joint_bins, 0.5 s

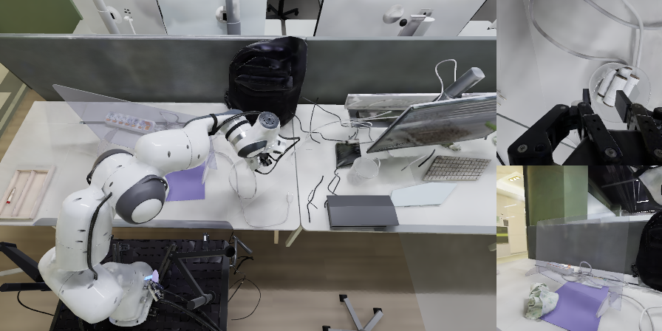R joints -34 42 -16 -87 22 127 -2, 507 -507 157, 9 6 -99, 84 53 11, 37. Camera 5 -464 1106, 44 1 -90, 1 -100 -1

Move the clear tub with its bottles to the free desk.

124 139 129 146 132 123 138 79
